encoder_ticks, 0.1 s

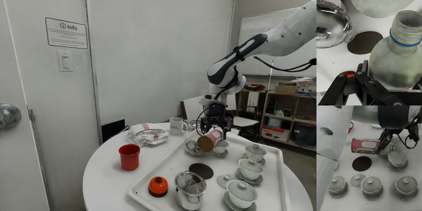R joints -22 57 10 -78 26 108 -117, 622 -25 121, -23 63 -74, -97 -6 26, 67. Camera 425 611 435, 61 -75 -26, -77 -64 2
1800,2698,2157,1156,2346,3271,722,67

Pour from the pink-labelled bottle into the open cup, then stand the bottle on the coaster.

1829,2678,2136,1128,2333,3306,742,27
